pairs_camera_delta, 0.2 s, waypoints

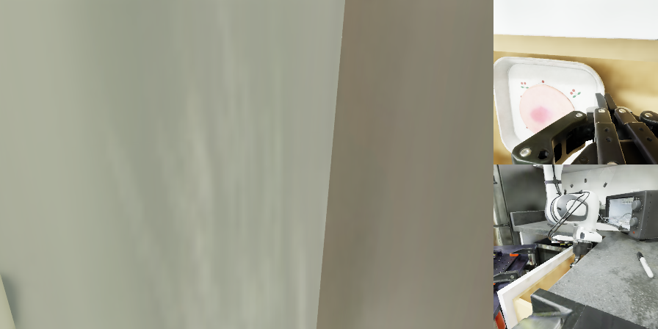R 51 233 1024, 30 83 47, -94 34 0, 4. Camera 546, 0 -88 -47

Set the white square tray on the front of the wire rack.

position x=+18 y=-21 z=-10 rotation rx=+1.4 ry=+2.4 rz=-4.4 grip=-4
